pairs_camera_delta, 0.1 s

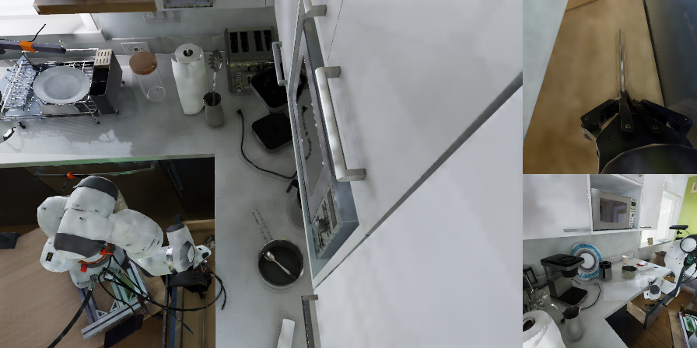R -241 500 1387, 22 88 41, -97 17 17, 4. Camera 1315, 1 -46 -89

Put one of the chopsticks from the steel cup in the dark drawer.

position x=+0 y=+0 z=+0 rotation rx=-0.1 ry=+0.1 rz=-0.1 grip=-2
